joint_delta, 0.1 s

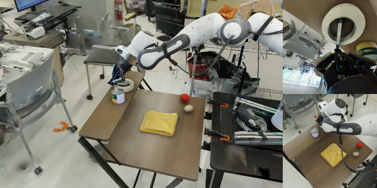R joints -19 69 27 -60 -15 157 -47, 899 -14 178, 55 20 -81, -61 76 -23, 12. Camera 393 1059 882, 25 -80 -55, -95 -30 0

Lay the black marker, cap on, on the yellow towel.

R493474504480502493505489
